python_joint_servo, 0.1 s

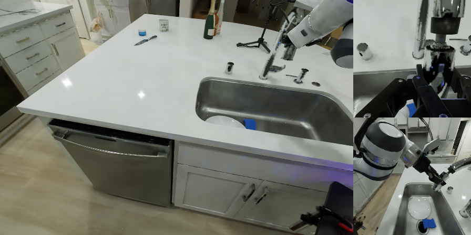R joints -22 9 -12 -111 -61 155 -103, 599 -436 273, 36 -69 -63, -88 -47 1, 38. Camera 452 431 525, 48 -54 -69, -72 -69 4
arm.servo_j([-0.379, 0.156, -0.216, -1.931, -1.058, 2.707, -1.805])
arm.gripper.move(0.038)

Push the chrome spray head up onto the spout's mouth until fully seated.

arm.servo_j([-0.383, 0.152, -0.213, -1.931, -1.054, 2.709, -1.812])
arm.gripper.move(0.000)
